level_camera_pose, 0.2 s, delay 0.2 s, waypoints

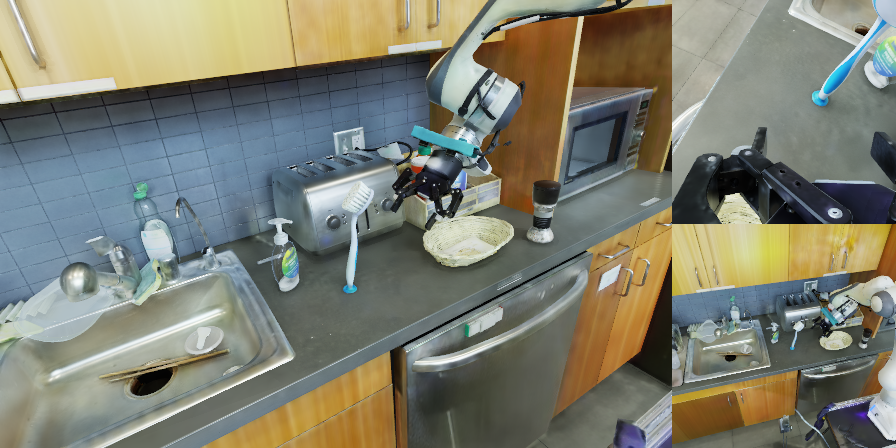R 123 341 713, -62 68 -39, -68 -23 70, 86. Camera 479, -5 42 91, 99 11 0
R531585428438568461432477570086

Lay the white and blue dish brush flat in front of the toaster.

R521591429429559460445489582086
